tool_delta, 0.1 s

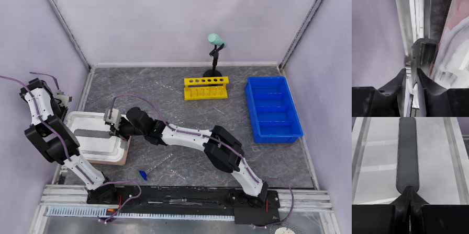R -300 794 384, -96 26 11, 10 -3 99, 0. L -554 830 419, -17 98 -4, 98 16 -10, 14. Camera 967, -3 87 50, 100 4 0

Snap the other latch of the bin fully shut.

R474497501501491502500 L501501502501501500501
